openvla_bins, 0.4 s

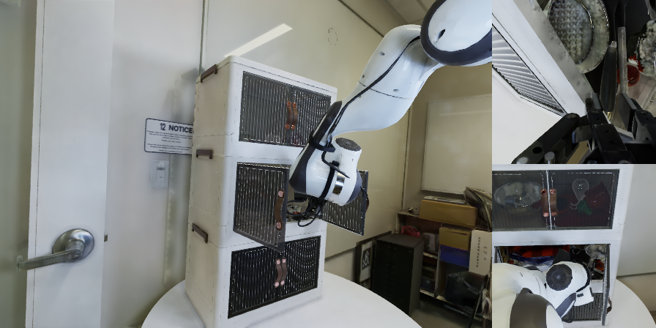R 236 181 882, -12 71 70, 13 -68 72, 25. Camera 536, 6 -100 -3

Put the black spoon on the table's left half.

121 138 144 105 133 141 73
